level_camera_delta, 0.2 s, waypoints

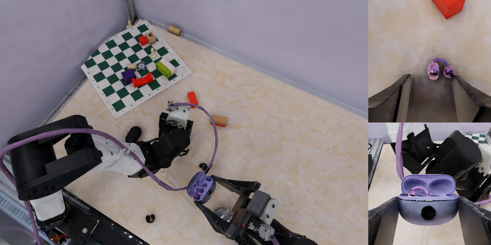R 58 545 68, -81 -11 57, 58 1 82, 65. L -12 734 309, 25 43 87, 96 2 -29, 46. Camera 753, 1 92 40, 100 -1 0

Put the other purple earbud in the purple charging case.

R500500500500500500459 L512500504501503498501
